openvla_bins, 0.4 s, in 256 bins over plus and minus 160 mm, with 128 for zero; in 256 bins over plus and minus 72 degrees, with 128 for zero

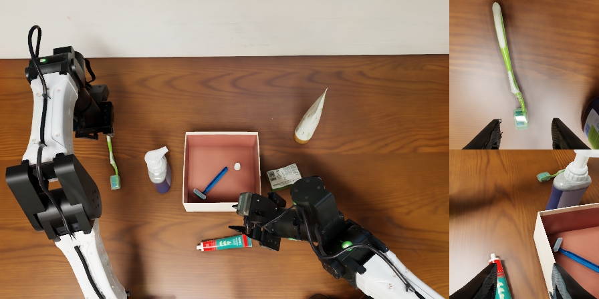R 26 142 675, -84 1 54, 21 -92 34, 40. L -303 -39 817, 4 42 91, 99 -11 1, 39. Camera 857, 1 -40 -92

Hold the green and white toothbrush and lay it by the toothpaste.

128 126 128 128 129 128 110 128 131 138 128 126 126 109
